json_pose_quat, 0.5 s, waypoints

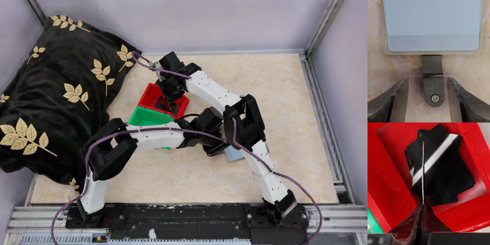R 430 69 87, 30 47 -83, 66 -73 -18, 0. L 248 -128 44, 17 -63 -75, -97 -26 0, 36. Camera -161 -34 953, 49 4 -87, 0 -100 -4
{"right": {"position": [0.430, 0.069, 0.087], "rotation": [0.179, -0.903, -0.319, -0.227], "gripper": 0.000}, "left": {"position": [0.248, -0.128, 0.044], "rotation": [0.213, 0.743, -0.570, 0.278], "gripper": 0.036}}

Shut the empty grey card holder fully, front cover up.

{"right": {"position": [0.442, 0.076, 0.107], "rotation": [0.188, -0.892, -0.308, -0.273], "gripper": 0.016}, "left": {"position": [0.248, -0.127, 0.044]}}
